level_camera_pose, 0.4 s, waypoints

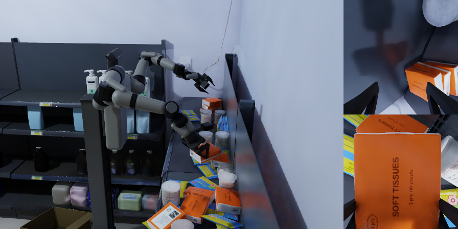R 129 672 1340, 44 86 26, 51 0 -86, 84. L 247 576 2057, 73 65 21, -65 75 -10, 59. Camera 788, 0 34 94, 100 0 0
R532668585544586526551500414084 L562644764573565521435575490059

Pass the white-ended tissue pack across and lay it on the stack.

R535665610534579552584500445043 L558644736569570483431571514059
